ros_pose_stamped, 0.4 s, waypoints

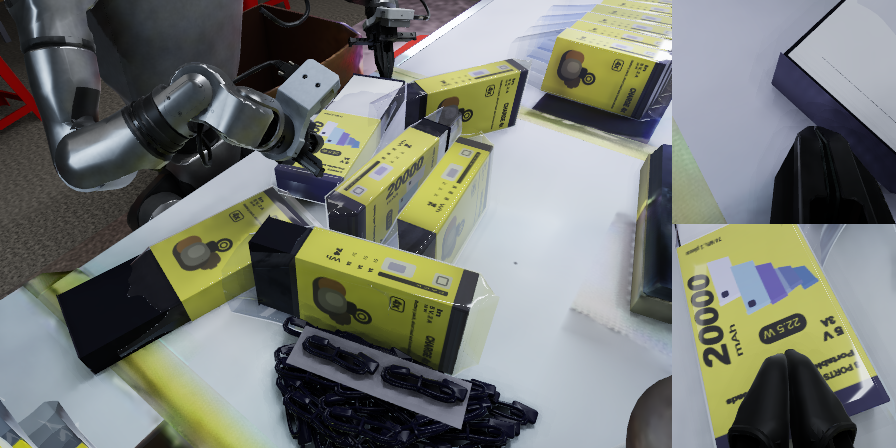R 202 29 83, -12 77 -63, 97 -3 -22, 0. L 117 320 32, 51 -51 -69, -56 -81 19, 0. Camera 567 -354 446, -48 53 -70, 78 63 -5
right_pose: {position: {x: 0.2016, y: 0.0286, z: 0.0827}, orientation: {x: -0.680, y: -0.592, z: -0.231, w: 0.366}}
right_gripper: {position: 0.0000}
left_pose: {position: {x: 0.1167, y: 0.3200, z: 0.0315}, orientation: {x: 0.889, y: -0.239, z: 0.339, w: 0.195}}
left_gripper: {position: 0.0000}

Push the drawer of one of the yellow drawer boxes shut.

right_pose: {position: {x: 0.1957, y: 0.0405, z: 0.0831}, orientation: {x: -0.660, y: -0.611, z: -0.228, w: 0.372}}
left_pose: {position: {x: 0.1111, y: 0.3177, z: 0.0249}, orientation: {x: 0.889, y: -0.240, z: 0.334, w: 0.200}}
